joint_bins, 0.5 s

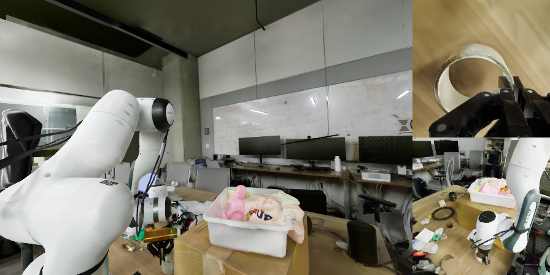R joints 23 36 4 -136 -22 172 1, 404 245 61, 0 0 -100, -73 69 0, 7. Camera -99 -391 602, 81 58 1, 58 -81 -5

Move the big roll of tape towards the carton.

131 134 125 130 128 132 129 1
